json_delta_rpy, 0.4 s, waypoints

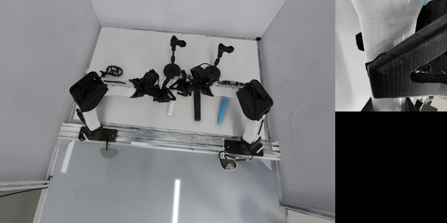R 285 8 80, 3 84 -55, 2 55 84, 52. L 221 11 83, -5 -84 -54, -8 -54 84, 32. Camera -195 9 986, 35 2 -94, 9 -100 1

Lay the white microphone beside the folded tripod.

{"right": {"position": {"x": 21.9, "y": -46.1, "z": 34.2}, "rotation": {"roll": -9.1, "pitch": -16.4, "yaw": -7.7}, "grip": 0.55}, "left": {"position": {"x": -17.1, "y": 66.9, "z": -19.6}, "rotation": {"roll": 16.4, "pitch": 1.7, "yaw": 0.5}, "grip": 0.00}}
